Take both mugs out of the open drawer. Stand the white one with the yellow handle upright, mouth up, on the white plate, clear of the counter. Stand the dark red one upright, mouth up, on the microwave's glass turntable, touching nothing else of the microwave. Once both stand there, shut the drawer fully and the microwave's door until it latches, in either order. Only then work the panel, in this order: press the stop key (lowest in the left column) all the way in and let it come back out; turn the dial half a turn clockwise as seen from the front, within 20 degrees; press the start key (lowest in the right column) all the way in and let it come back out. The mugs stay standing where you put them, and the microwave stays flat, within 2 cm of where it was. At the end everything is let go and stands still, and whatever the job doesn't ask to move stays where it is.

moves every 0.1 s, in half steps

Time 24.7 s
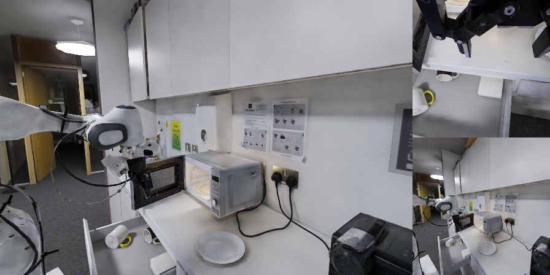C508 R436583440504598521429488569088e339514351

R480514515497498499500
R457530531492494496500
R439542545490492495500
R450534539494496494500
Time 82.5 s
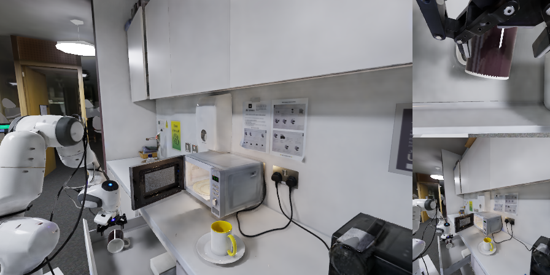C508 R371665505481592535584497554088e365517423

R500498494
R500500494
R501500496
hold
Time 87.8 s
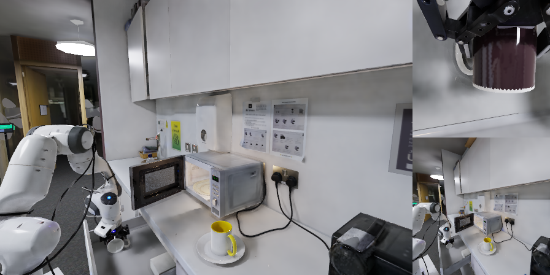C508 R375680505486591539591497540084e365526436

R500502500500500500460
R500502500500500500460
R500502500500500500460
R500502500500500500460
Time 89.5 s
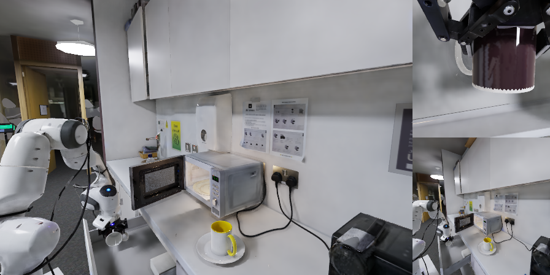C508 R373670505485591538591498541081e365520428

R509484503
R508482506
R504484505
R501490504
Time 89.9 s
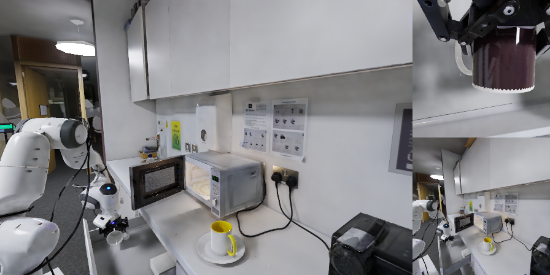C508 R374669505486591538591497541081e365519427

R500496500
hold
hold
hold
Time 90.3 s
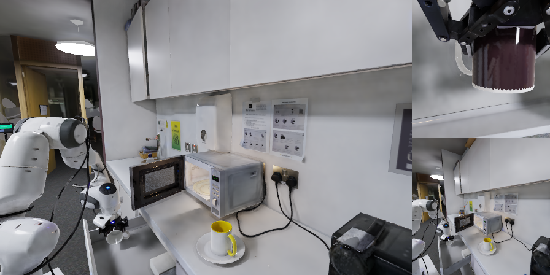C508 R374668505486591539591497540081e365519426

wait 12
R507488483499482498490
R514476466498466494490
R518462446496454495490
R518446431497450497490
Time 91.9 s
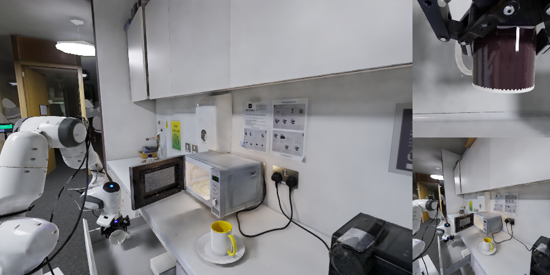C508 R378667502485593534583493556081e366517423

R518432419494450496490
R515426411492450494490
R516422407491450490490
R517422404488452489490
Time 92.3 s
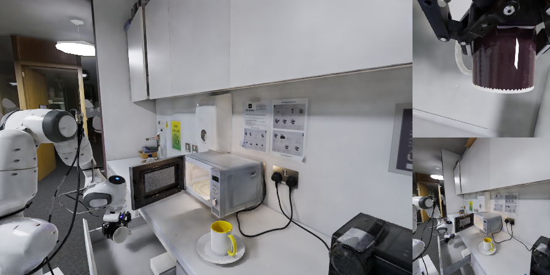C508 R383659493483595525564492576081e366511411

R522424405486456483490
R527424407485458480490
R529428413485462473490
R532430418484464470490
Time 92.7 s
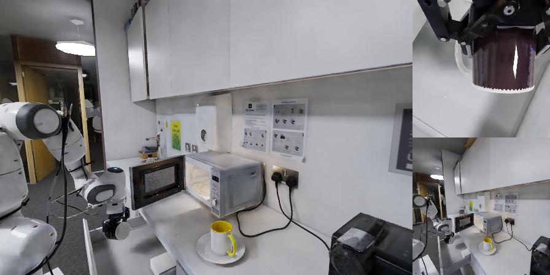C508 R388651482491599514544491590081e365507396

R537432425484468465490
R537434433485470461490
R542438442488472458490
R544440448490474455490
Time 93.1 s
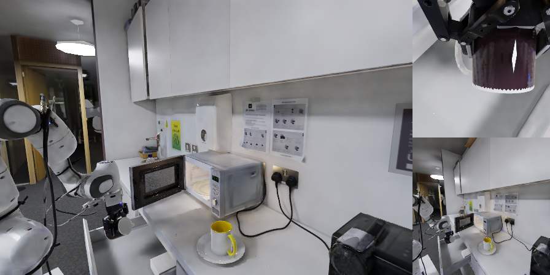C508 R394644475506600508528491596081e360505385

R550442454493476452490
R554442459492478450490
R559442468496480449490
R563440475497480446490
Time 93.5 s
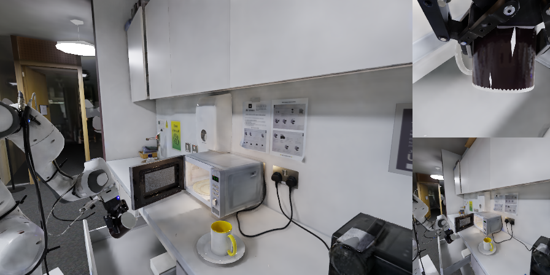C508 R402637471529595507513489599081e353506378

R571440485499480446490
R575440497502478447490
R580440512504478448490
R583442522507476449490
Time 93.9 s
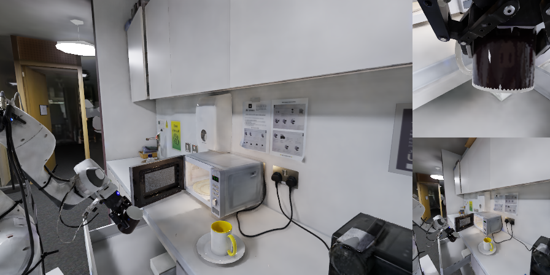C508 R414629470555583512497488599081e343508377

R561456520507482464490
R560458531507482468490e473506534
R563456545507480470490e487504544
R564454555507478470490
